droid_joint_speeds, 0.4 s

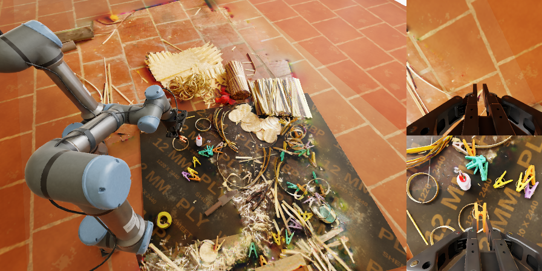R joints -36 -100 -112 -60 75 96, 451 64 113, 18 -18 -97, -67 -75 2, 17. L joints 30 -105 -80 -85 90 -121, -183 812 278, 0 0 -100, -86 50 0, 12. Camera 311 -507 1051, 23 47 -85, 89 -45 0

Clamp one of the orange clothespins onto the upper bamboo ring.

[-0.28, -0.23, 0.57, -0.39, 0.65, -0.05, 1.00, 0.00, 0.00, 0.00, 0.00, 0.00, 0.00, 0.87]
